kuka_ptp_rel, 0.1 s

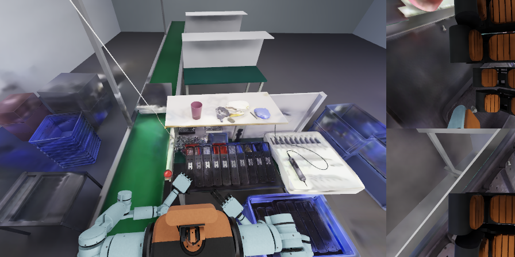R joints 94 -53 15 75 -137 -68 -40, 269 -224 44, 45 2 -89, -86 -26 -44, 145, tips -79 -43 124, -126 -204 92, -100 -217 87, -14 -82 62, 5 -92 53. L joints -130 -91 8 71 72 -51 82, 433 22 47, 29 11 -95, 92 -31 24, 11, tips -72 86 97, -69 107 103, -45 113 101, -12 83 62, 8 92 53. Camera -84 0 1219, 68 -4 -73, -6 -100 0

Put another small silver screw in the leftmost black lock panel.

R: GRIP(144.7)
L: PTP_REL {A1 -0.27, A2 -0.09, A3 0.09, A4 -0.40, A5 0.25, A6 0.52, A7 -1.26}
L: GRIP(11.5)
